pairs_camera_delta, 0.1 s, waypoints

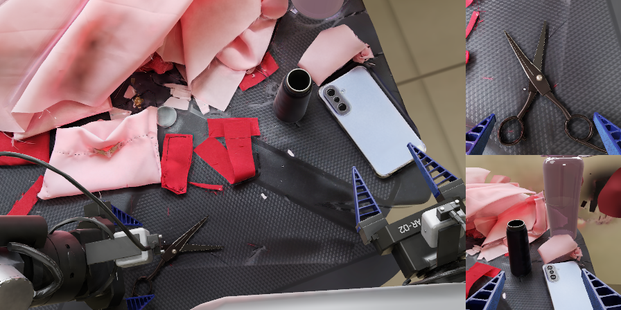R 198 8 810, -39 -86 33, 92 -39 9, 79. L -131 153 901, 56 8 82, 20 95 -23, 103. Camera 932, 0 -24 -97

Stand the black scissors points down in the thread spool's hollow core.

R: position x=+0 y=+1 z=+0 rotation rx=-0.1 ry=+0.0 rz=+0.0 grip=+1 | L: position x=-5 y=+3 z=+4 rotation rx=-0.1 ry=+0.0 rz=-0.2
